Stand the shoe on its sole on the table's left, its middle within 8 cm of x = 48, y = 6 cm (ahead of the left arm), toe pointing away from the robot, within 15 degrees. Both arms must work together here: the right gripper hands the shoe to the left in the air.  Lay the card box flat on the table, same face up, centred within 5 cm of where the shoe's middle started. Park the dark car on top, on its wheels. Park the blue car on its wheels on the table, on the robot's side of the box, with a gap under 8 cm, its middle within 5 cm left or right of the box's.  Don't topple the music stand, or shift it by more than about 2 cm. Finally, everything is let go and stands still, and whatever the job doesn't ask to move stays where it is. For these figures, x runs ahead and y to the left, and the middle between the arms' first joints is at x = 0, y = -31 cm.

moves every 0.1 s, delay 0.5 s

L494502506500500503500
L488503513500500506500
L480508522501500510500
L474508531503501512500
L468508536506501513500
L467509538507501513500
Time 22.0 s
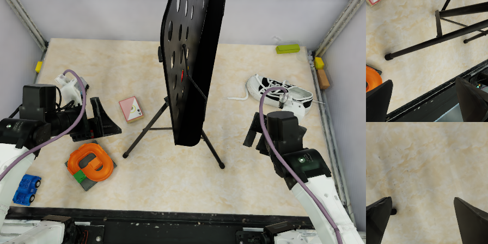C565 R564681321517573566595507469083 L449670324558568545579440488083

L467510538507502513500
L468510539508502513500
L467508543509502514500
L467508544510502514500
L466507546510502514500
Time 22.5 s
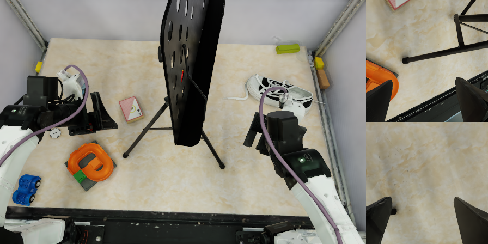C565 R564681321517573566595507469083 L441678332550576542585448492083

L465506546510502514500
L464505547509502514500
L463505547509502515500
L463504547509502515500
L462504546509502514500
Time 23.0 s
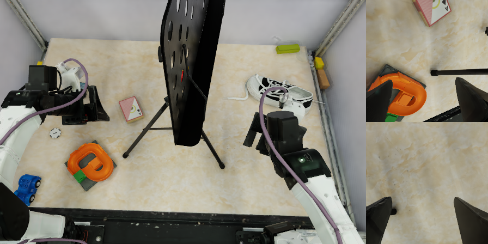C565 R564681321517573566595507469083 L432686343539582542591460491083

L462503545508502514500
L461502546508502514500
L461503545508502514500
L461503544507502513500
L462505542507502513500
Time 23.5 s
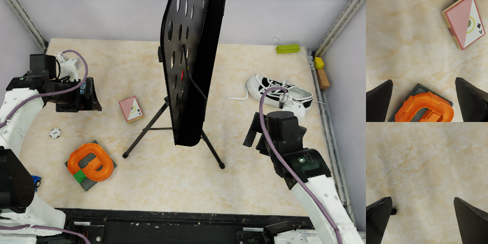C565 R564681321517573566595507469083 L421693357528586543596474489083

L465504540507502512500
L471502533506502510500
L477501528506501509500
L480499526506501508500
L482499523506501507500
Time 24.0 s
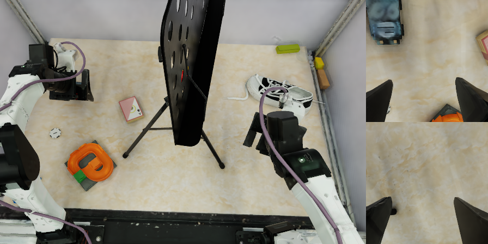C565 R564681321517573566595507469083 L410699371518587545598486488083

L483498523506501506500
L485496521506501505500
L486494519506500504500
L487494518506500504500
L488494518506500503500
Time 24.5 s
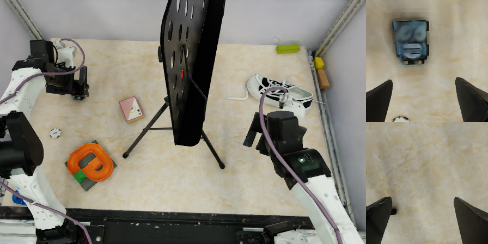C565 R564681321517573566595507469083 L404705378511588545599494487083

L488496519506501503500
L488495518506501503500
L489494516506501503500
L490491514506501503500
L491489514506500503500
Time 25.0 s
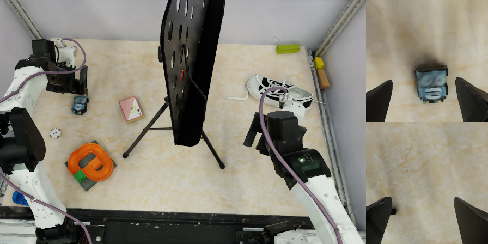C565 R564681321517573566595507469083 L402707380509588546599496487083

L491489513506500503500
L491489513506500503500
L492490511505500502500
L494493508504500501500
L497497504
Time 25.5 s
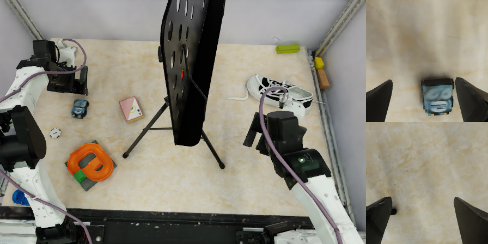C565 R564681321517573566595507469083 L402709381509588546599497486083

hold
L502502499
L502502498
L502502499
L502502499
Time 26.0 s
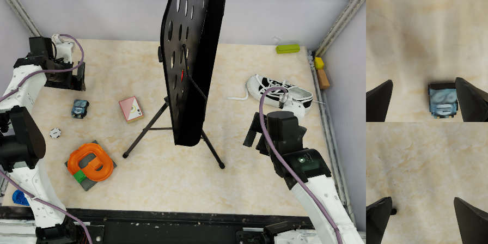C565 R564681321517573566595507469083 L399706385507586551599500486083

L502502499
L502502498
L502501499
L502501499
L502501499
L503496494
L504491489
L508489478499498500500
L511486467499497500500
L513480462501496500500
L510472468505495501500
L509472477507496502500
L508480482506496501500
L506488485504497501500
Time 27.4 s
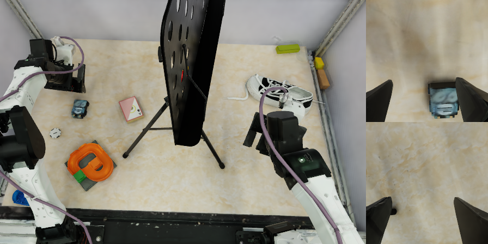C565 R564681321517573566595507469083 L400709380508588546599498487083

L505493486503497501500
L504493487503497501500
L505490489503497501500
L504487493504498501500
L503488495504498501500
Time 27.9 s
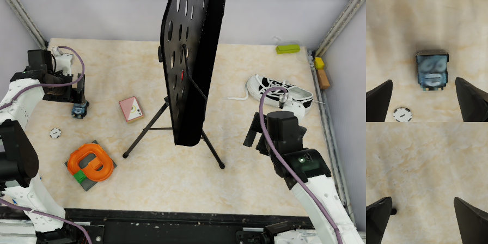C565 R564681321517573566595507469083 L403705369506587548599499489083

L503491494504498501500
L503494492503498501500
L503493494503498501500
L502490497503498501500
L502487499504498501500
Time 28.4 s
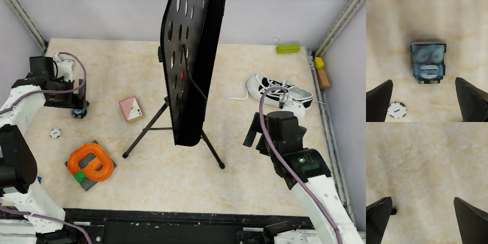C565 R564681321517573566595507469083 L403706365506587548600499490083

L502487499503498501500
L502487498503498501500
L502488498503498501500
L501489498
L500493499
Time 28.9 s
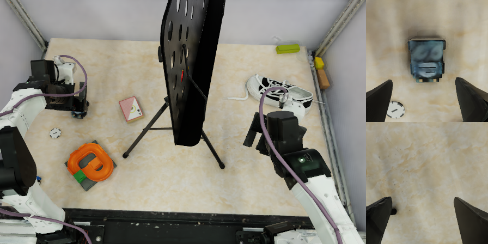C565 R564681321517573566595507469083 L404708364505587548600499491083

hold
L500503499
L500505499
L500504499
L500503500
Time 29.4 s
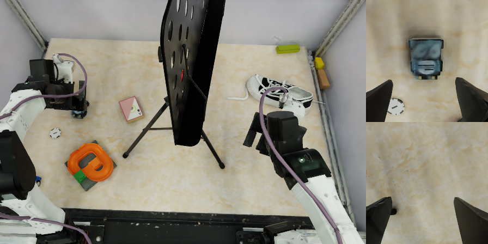C565 R564681321517573566595507469083 L404704364504586551600500492083

L500503500
L500502500
L500502500
L500502500
L500502500
L501512503
L502521505499501500500
L502522505
L503526505
L502523505
L501520507
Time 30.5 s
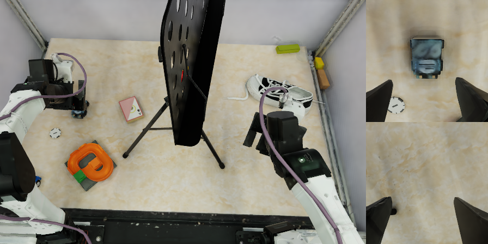C565 R564681321517573566595507469083 L404704364503586552600500493083

L501518506
L501516505
L501514504
L501513503
L500514503
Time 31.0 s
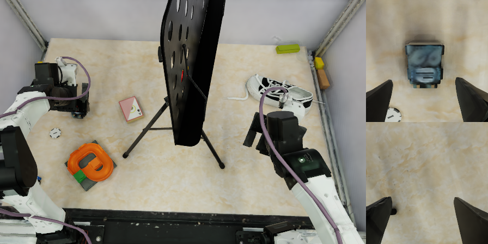C565 R564681321517573566595507469083 L405711365504586551600500492083

L500515502
L500513502
L500510501
L500507500
L501506500
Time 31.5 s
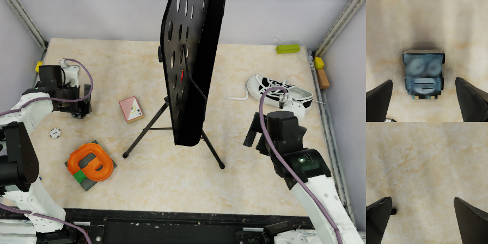C565 R564681321517573566595507469083 L405715367504586551600500491083

L501506499
L501506499
L500505498
L500502499
hold
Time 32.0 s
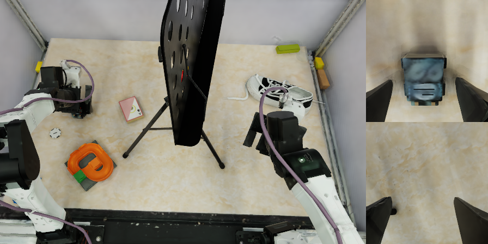C565 R564681321517573566595507469083 L405717367504586552600500492083

hold
hold
R503496504500496499500 L500499500500501500460
R507492508499491497500 L500499500500501500460
R512490515498484495500 L500499500500501500460
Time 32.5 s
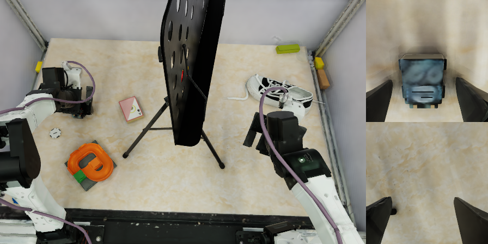C565 R564681321517573566595507469083 L405718367504586551600500492083

R518488523498479493500 L500499500500501500460
R520490529499474492460 L500499500500501500460
R521494533500470492460 L500499500500501500460
R521497538501468491460
R522497542502467491485
R521497545503466491489
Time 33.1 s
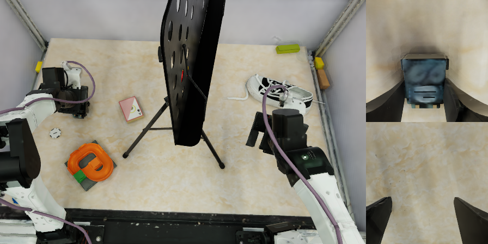C565 R567680324513575565597503477083 L405718367504586551600500492047

R522496546504466491500
R523496545504466491500 L501492500
R523496544504466491500 L501484500
R524496543504466491500 L506474500500498499490
R524497540502467492500 L511463501501496499490
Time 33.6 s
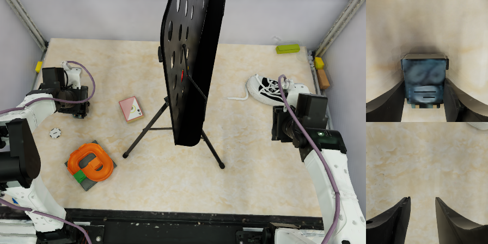C565 R579684333502580561600493507031 L405718367504586551600500492047

R524498536500467492500 L522458503502493500490
R525498533499468493500 L531455506504489500490
R524499530498467493500 L538459506505486501490
R524500527497468494500 L540466505505484501490
R522503525496468494500 L538474503504482501490
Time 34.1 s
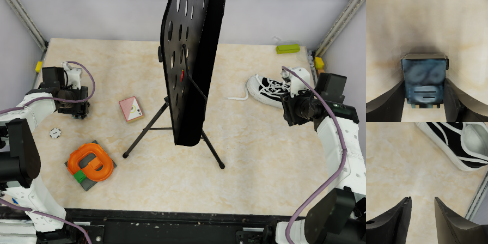C565 R590685349489580558590482541030 L406718365504588547600500492047

R520505523495468494500 L537476504505481501490
R514512518494470495500 L536474506505480501490
R510516515494473497500 L536473507506478501490
R503518506494480499500 L536472507506477501490
R499516501495486501500 L534476506504475501490
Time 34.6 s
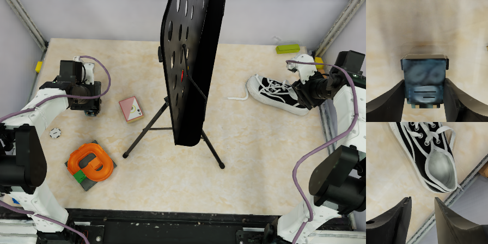C565 R603685364480583552568474568030 L423711365501588547600500498047

R496509495496491503500 L520485503502479501490
R496502496498495504500 L516492502501480502490
R497498497500497504500 L512497499500481502490
R497499497500498504500 L512496501501481503490
R497500496500499504500 L509494503502484503490
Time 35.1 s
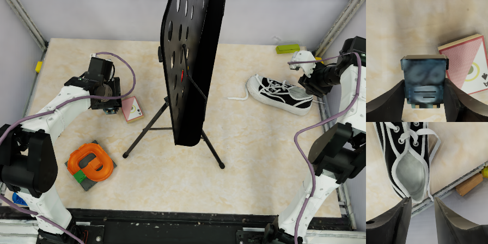C565 R610691373475588541544473586030 L441704365493587550599500514047

R496500496499499504500 L508497502502487502490
R497500496499500504500 L503499502502489502490
R497500497499500503500 L502501503502490503490
R498500499 L501501504503491503490
L503500505503492503490
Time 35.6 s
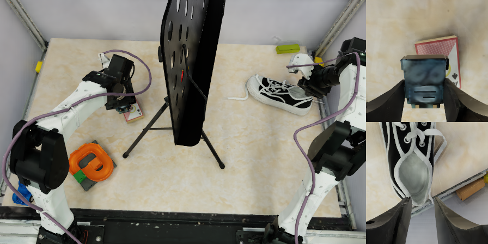C565 R610692373474588539540474588030 L449703365485587547595500530047

L501500505503493503490
L499501506503494503490
L497501506503494503490
L496498506504495502490
L496496506504495502490
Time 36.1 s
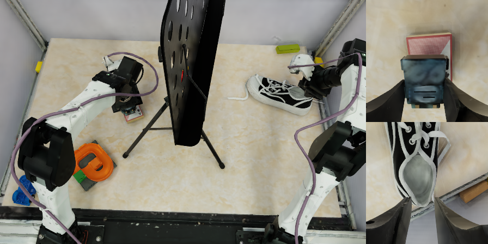C565 R609692372470588538541476588030 L452706364482588545593501536047

L496495506504496502490
L496496506504496503490
L496495506504496503490
L497496505504497502490
L499496504503498501490
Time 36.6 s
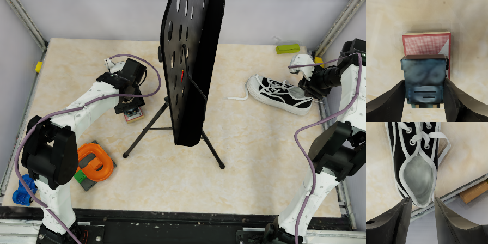C565 R609692372470588538541476588030 L453707364481588544592501538047

L500497504
L500498502
L500498501
hold
hold
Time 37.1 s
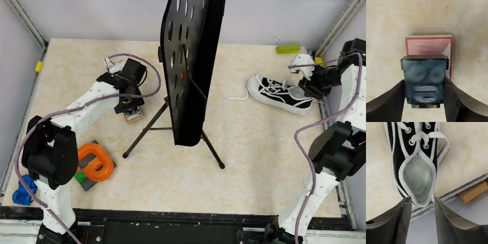C565 R609691372470588538541476588030 L452707365478586546591502541047

hold
R500503504500501500500 L502501502
R499507507500503500500 L504504503
R499509509500504500500 L505508504
R498510509500505500500 L505513505
R499508506500504500500 L504516504
R499506504 L502516503
R498506501 L501513501
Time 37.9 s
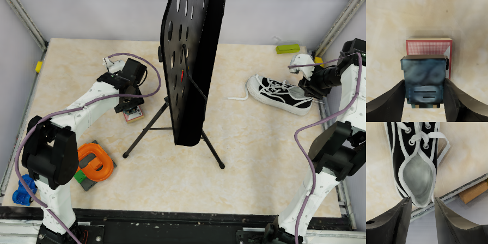C565 R609692373470587538541476588030 L452707365477586546591502542047

R497506500 L500512499
R497506499 L500511497
R497507499 L499512495
R497512501 L498513494497500501490
R496517504 L498513494496500501490
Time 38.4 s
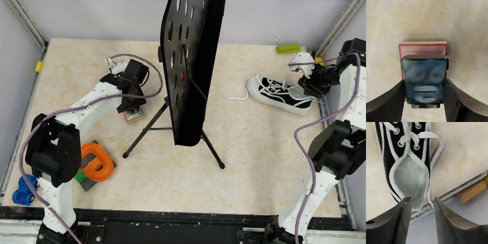C565 R610693375472587541544474586030 L453709367478585548591501541047

R496522508 L498513493496500501537
R497524511 L498513493496500501537
R498524513 L498512493497500501535
R499521513 L498509494
R500514511 L499506496
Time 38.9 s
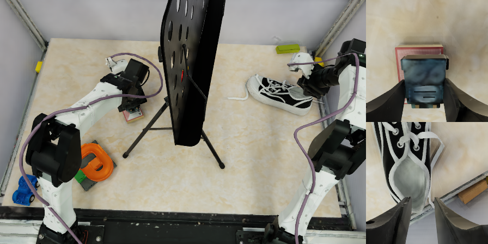C565 R610695375472587540545475586030 L454709368478584549591499541047

R500509510 L500506499
R501506509 L501507500
R501507508 L501509500
R501507508 L500510500
R501506506 L501509501
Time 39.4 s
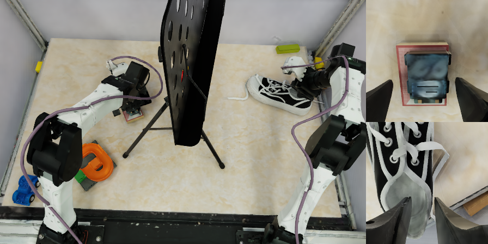C565 R609704379471587539545476586030 L453712367477586546591502541083

R501506505 L501509501
R501505504 L501507501
R501504502 L500505501
R500503501 L500502501
R500502500
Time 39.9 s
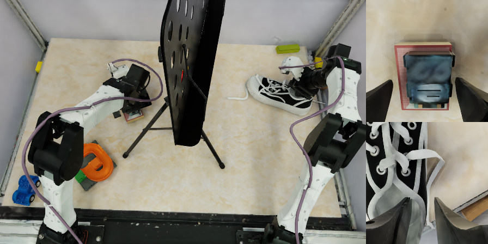C565 R609707382472587540545475586030 L453715366477586546591502542083

R500502500
R500502500
R501502500
hold
hold
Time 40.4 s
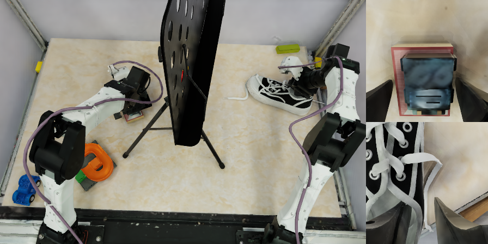C565 R609707382472587540545475586030 L453717367477586547591502542083

hold
hold
hold
hold
hold
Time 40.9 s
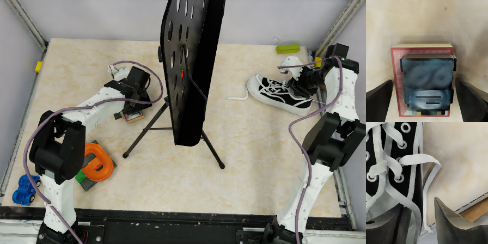C565 R609708383472587540545475586030 L453717367477586547591501542083

R500500498499500500470 L500499500500500500460
R500500498499500500470 L500499500500500500460
R500499500500500499481 L500499500500500500460
R500498502501500500488 L501499500500500500460
R500498501501500500488 L501499501500500500460
R500498501501501500488 L501499501500500500460
R500498501
R500498501
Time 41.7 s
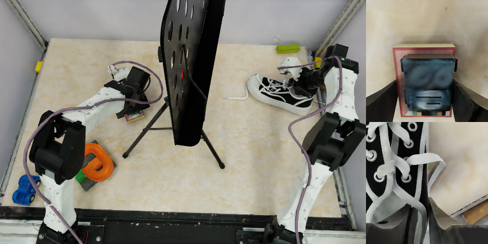C565 R609709382472588539545476586012 L453718366477586546591502542066

R500498501 L501492500
R500498501 L500485500
R500498501 L499474496500501500490
R500498501 L498464493500502500490
R500498501 L496455488501504499490
R500498501 L495445483503506498490
L494441477505507498490
R500498501 L491445469505508498490
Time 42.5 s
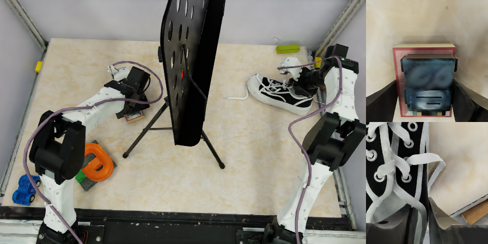C565 R609709382472588539545476586012 L453717365476586545591504542066

L489457461502509499490
L490467457500509500490
L492472456499509500490
L494474456500509500490
L497475455501508500490
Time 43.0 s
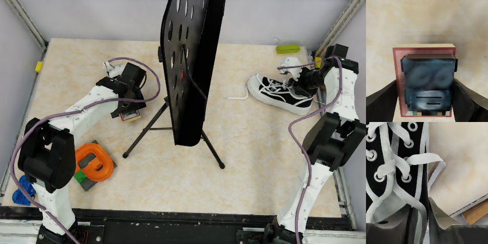C565 R609709382472588539545476586012 L450704360479586547592501538066

L498476455501507500490
L501478454501506500490
L502481454500505500490
L505486453500503500490
L507489453
